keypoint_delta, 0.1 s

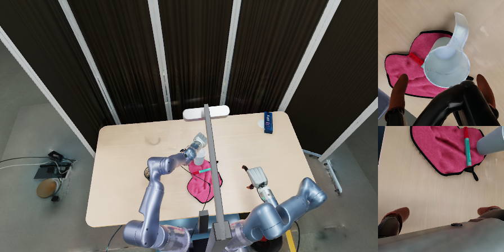R 286 1222 493, -44 87 23, -18 -33 93, 94, tips -9 77 137, -12 157 142, -21 86 87, -36 86 75, -51 88 65. L 27 1245 689, 1 97 -23, 59 18 79, 94, tips 33 70 133, 46 151 137, 39 78 83, 51 81 67, 66 79 55. Camera 1397, -2 82 57, 100 3 0

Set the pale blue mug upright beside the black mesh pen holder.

R508497501498502497499497506t500501500 L503505502502502502494499497t500501500i500499500
